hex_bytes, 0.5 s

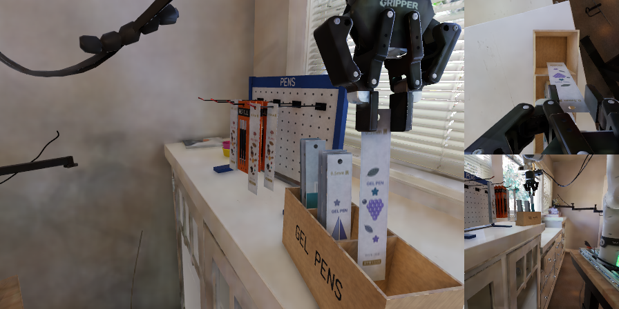R 147 34 245, 2 98 -17, -99 -1 -16, 33. Camera 272, 0 27 96, 100 0 0

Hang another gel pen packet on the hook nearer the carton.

8378A65597FF7FF896C80
